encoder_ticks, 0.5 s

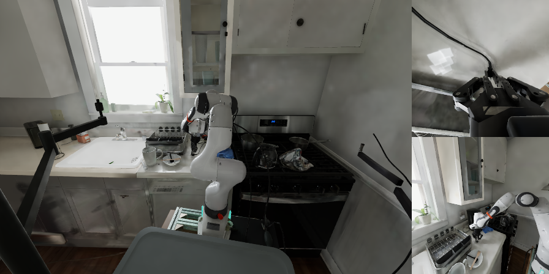R joints 3 23 21 -116 2 137 -95, 537 266 28, -7 15 -99, -89 -45 -1, 20. Camera -655 -66 705, 90 17 -39, 18 -98 0
2086,2306,2285,727,2068,3611,972,20

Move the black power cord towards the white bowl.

2111,2343,2274,777,2067,3609,1043,0
